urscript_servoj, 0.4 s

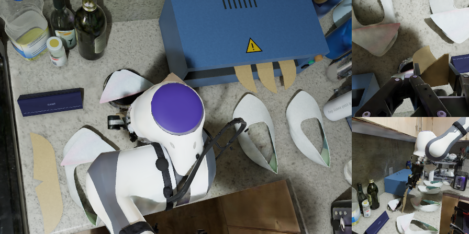R joints -2 -8 16 -144 3 148 9, 489 122 233, 19 4 -98, -3 100 4, 41. Camera 301 203 953, 27 -23 -94, -6 -97 22
servoj([-0.0293, -0.1434, 0.2775, -2.5140, 0.0542, 2.5745, 0.1646])
rq_move(136)

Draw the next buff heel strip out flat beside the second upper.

servoj([-0.0256, -0.1525, 0.2875, -2.6399, 0.0425, 2.5795, 0.1998])
rq_move(252)
